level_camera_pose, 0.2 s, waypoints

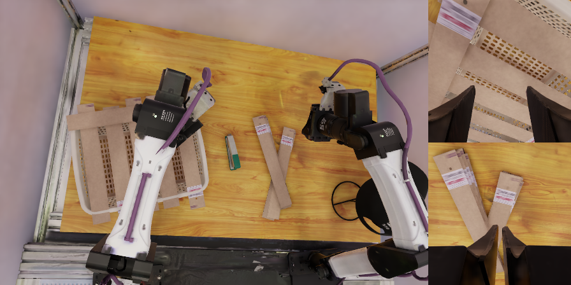R 417 669 139, 0 92 39, 100 -1 3, 4. L -4 659 121, 15 97 19, 67 4 -74, 57. Camera 827, 19 97 14, 98 -19 0
R604667285500592539600499503004 L499665280515597519567504426057

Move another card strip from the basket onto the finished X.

L491667281518597515556502417057
